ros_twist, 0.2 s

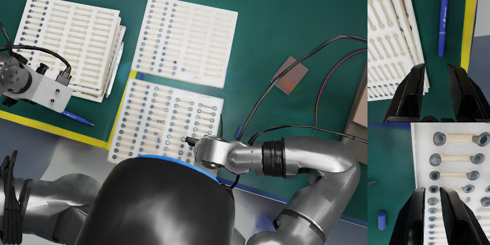R 155 -36 13, 5 0 -100, -5 100 0, 15. L 165 337 107, 0 9 -100, -99 11 1, 24. Camera 100 5 688, 16 5 -99, 28 -96 0

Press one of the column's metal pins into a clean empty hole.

right_twist: {linear: {x: -0.001, y: 0.001, z: 0.011}, angular: {x: -0.02, y: 0.01, z: -0.03}}
right_gripper: {position: 0.012}
left_twist: {linear: {x: 0.000, y: 0.000, z: 0.000}, angular: {x: 0.00, y: 0.00, z: 0.00}}
left_gripper: {position: 0.024}
